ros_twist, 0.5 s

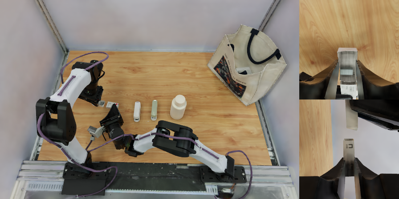R 275 199 114, 88 47 -2, 1 2 100, 15. L 301 284 126, 5 30 -95, 98 -20 -2, 27. Camera -174 10 970, 50 2 -86, 2 -100 -1

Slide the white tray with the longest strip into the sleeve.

right_twist: {linear: {x: 0.000, y: 0.000, z: 0.000}, angular: {x: 0.00, y: 0.00, z: 0.00}}
right_gripper: {position: 0.012}
left_twist: {linear: {x: -0.004, y: -0.006, z: -0.001}, angular: {x: 0.04, y: 0.00, z: 0.03}}
left_gripper: {position: 0.025}
